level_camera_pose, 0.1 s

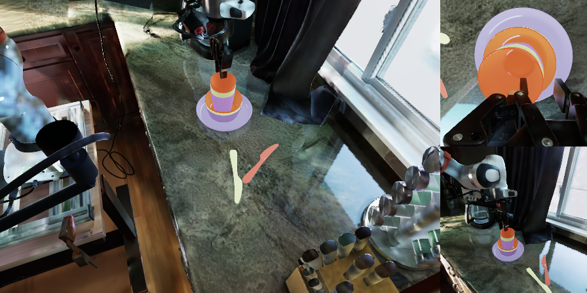R 3 523 686, 2 99 -14, -33 14 93, 36. Camera 670, 0 79 61, 100 0 0
R501631421502599486467514593036

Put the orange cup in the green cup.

R500623421502599486467514593035
